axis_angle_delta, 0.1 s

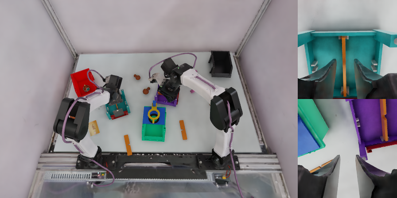R 320 -74 116, 9 29 -95, 90 -44 -5, 25. L 344 239 43, 51 18 -84, 34 -94 0, 27. Camera -174 13 968, 50 3 -87, 1 -100 -3

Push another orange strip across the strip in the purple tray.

right position: -7.5 -3.0 1.2; rotation: -0.16 0.01 -0.99 22.8; gripper: 3.3
left position: 0.1 0.2 -0.7; rotation: -0.19 0.74 0.64 0.9; gripper: 2.7
